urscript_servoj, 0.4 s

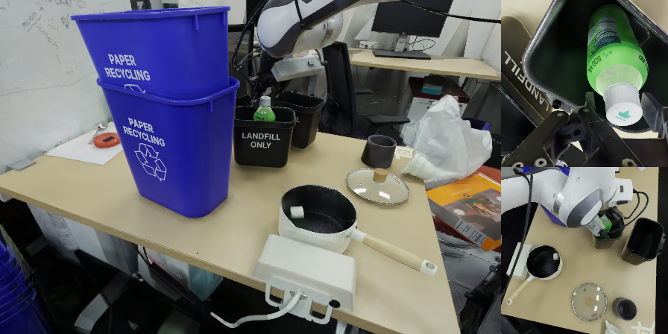R joints 10 49 -14 -71 9 138 3, 837 -18 195, 33 -8 -94, 14 99 -3, 51. Camera 258 506 468, 65 -54 -54, -63 -78 2
servoj([0.1661, 0.8562, -0.2479, -1.2396, 0.1574, 2.4039, 0.0547])
rq_move(109)

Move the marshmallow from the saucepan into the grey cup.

servoj([0.1689, 0.8435, -0.2483, -1.2496, 0.1574, 2.3908, 0.0549])
rq_move(110)
